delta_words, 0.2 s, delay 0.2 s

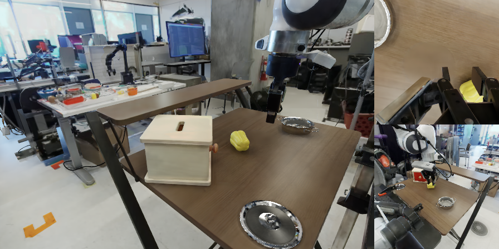R 230 196 523, -5 100 4, -48 1 -88, 36. Camera 287, -1 37 93, 100 4 0

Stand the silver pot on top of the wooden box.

R right 85 down 19 away 53 tipnear 3 cw 12 tipright 2 open 1
